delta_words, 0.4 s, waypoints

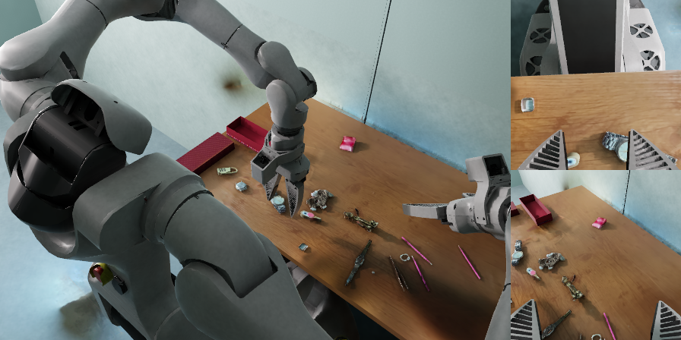R 365 751 637, -16 70 69, 97 0 23, 119. L 70 916 778, 0 100 -1, -73 0 69, 65. Camera 983, 0 72 70, 100 0 0

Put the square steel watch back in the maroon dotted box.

R right 0 tipaway 0 open 1 L right 55 down 2 near 66 tipaway 0 close 10
